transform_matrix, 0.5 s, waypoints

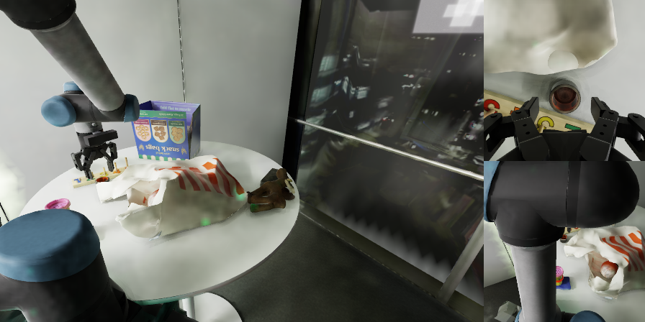R 378 -357 59, -1 0 -100, 18 98 0, 64. Camera -356 137 474, 34 -84 -43, -92 -39 3
matrix: -0.984 0.180 -0.005 0.378 0.180 0.984 0.002 -0.357 0.005 0.001 -1.000 0.059; gripper: 0.064

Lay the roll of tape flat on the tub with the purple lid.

matrix: -0.983 0.181 -0.004 0.380 0.181 0.983 0.002 -0.357 0.005 0.001 -1.000 0.022
